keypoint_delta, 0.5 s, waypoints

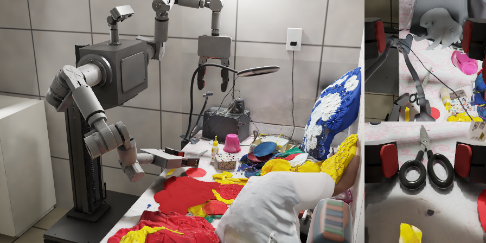R 36 868 1850, 60 32 73, 77 0 -64, 59. L 168 601 2187, -2 100 -3, 95 1 -31, 106. Camera 890, 0 34 94, 100 0 0

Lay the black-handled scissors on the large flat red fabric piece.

R499495499513500488487500510 L500500500500500500500500500
